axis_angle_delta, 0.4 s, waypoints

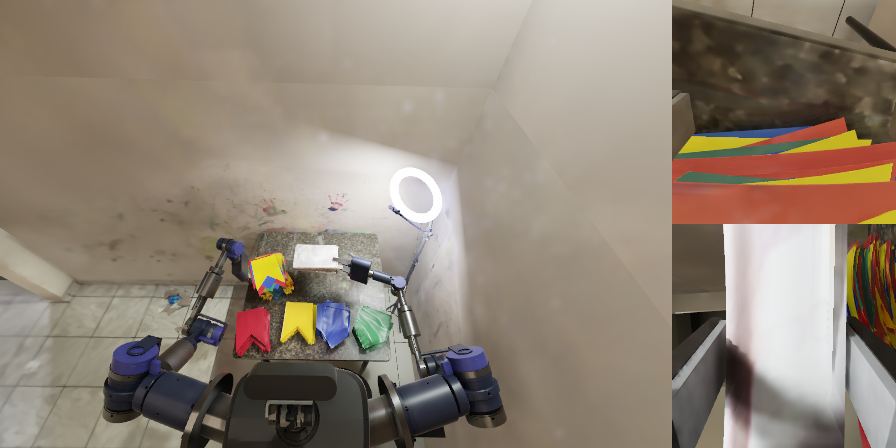R 580 -79 230, 34 94 -4, -6 -2 -100, 41. L 600 368 54, 4 -17 -98, 98 22 0, 82. Camera -96 -66 1356, 63 -1 -78, 1 -100 2

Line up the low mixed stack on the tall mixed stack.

right position: 0.2 -0.2 0.6; rotation: 0.63 -0.68 -0.36 0.7; gripper: 0.0
left position: 0.5 -0.7 0.1; rotation: 0.02 0.01 -1.00 2.8; gripper: 8.2
